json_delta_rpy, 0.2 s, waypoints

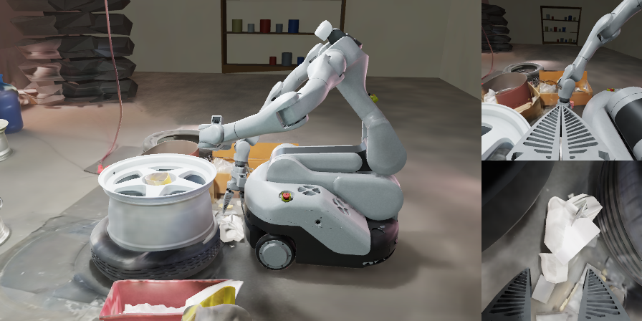R 428 -158 75, 9 26 -96, 93 34 18, 99. L 429 55 510, -2 -92 -38, -100 0 3, 0. Camera 109 1775 1073, 14 -93 -34, -99 -15 0

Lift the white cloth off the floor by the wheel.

{"right": {"position": {"x": -3.9, "y": 2.4, "z": -10.0}, "rotation": {"roll": 0.0, "pitch": 0.0, "yaw": 0.2}, "grip": 0.84}, "left": {"position": {"x": -0.3, "y": -0.1, "z": -0.2}}}
